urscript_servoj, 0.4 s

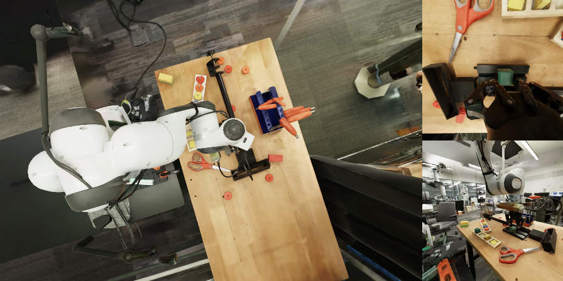R joints 4 13 -3 -138 3 152 -4, 503 6 36, 1 1 -100, -3 100 1, 38. Camera 410 -55 1072, 1 6 -100, 97 -26 -1
servoj([0.0637, 0.2186, -0.0524, -2.4091, 0.0526, 2.6543, -0.0717])
rq_move(137)

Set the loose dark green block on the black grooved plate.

servoj([0.0752, 0.2180, -0.0665, -2.4011, 0.0441, 2.6297, -0.0616])
rq_move(253)
